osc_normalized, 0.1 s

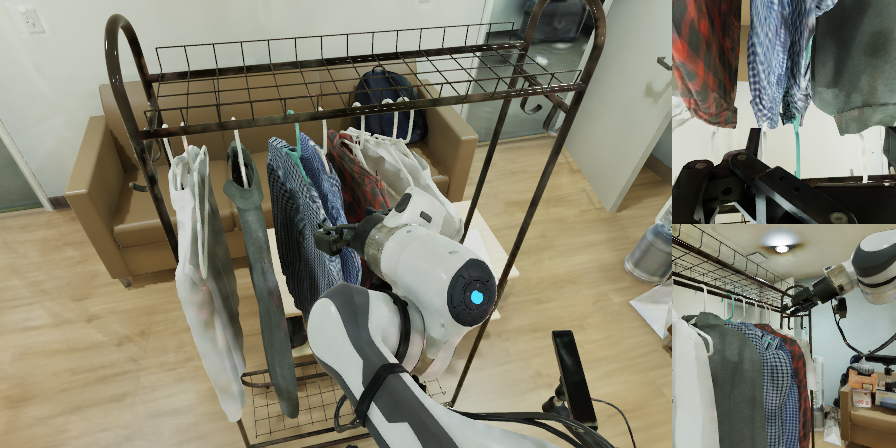R 636 21 906, 88 19 -44, -21 98 0, 88. Camera 98 157 1426, 71 -16 -69, -22 -98 0

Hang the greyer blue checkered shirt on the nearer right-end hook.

[0.012, -0.003, 0.004, 0.001, -0.010, 0.002, -1.00]
